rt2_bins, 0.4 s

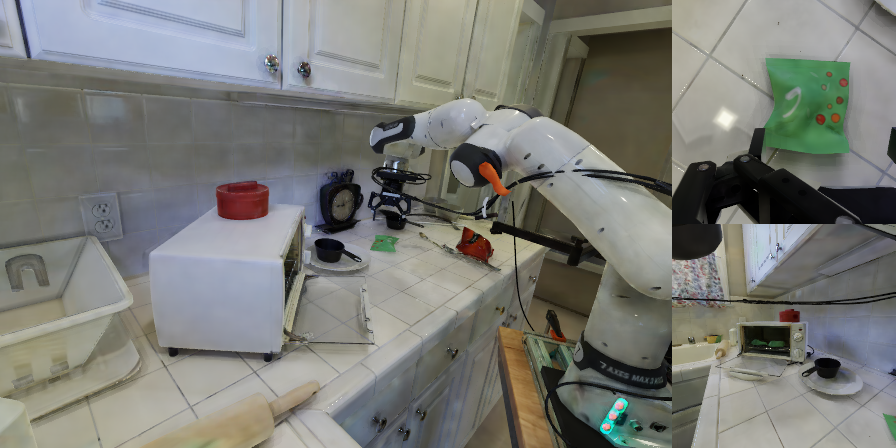R 522 -462 82, -1 33 -94, 99 13 4, 88. Camera 348 647 435, 29 -90 -31, -94 -33 6

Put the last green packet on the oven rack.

0 128 128 128 128 129 128 0
